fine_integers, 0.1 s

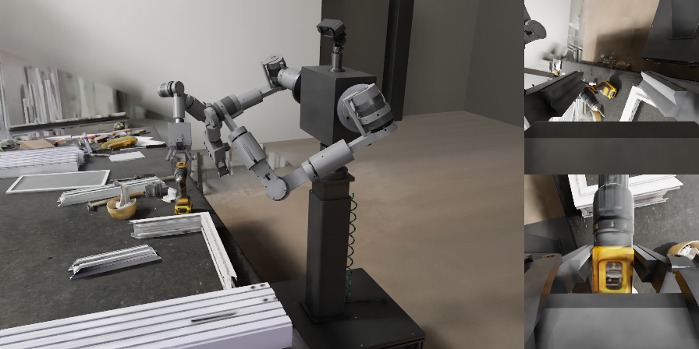R 632 -187 187, 6 30 -95, 98 -21 -1, 50. L 528 26 279, -18 -69 -70, -25 72 -65, 74. Base. Camera 883 1703 864, -28 -90 -34, -95 30 0
63210,-18654,18745,-22689,-18413,-3495,4991,52782,2558,27903,2436,-26657,10552,7420,0,0,0

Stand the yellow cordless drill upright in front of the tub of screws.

63011,-18809,19170,-22765,-18464,-3354,896,52775,2558,27912,2438,-26658,10554,7420,-14,0,1
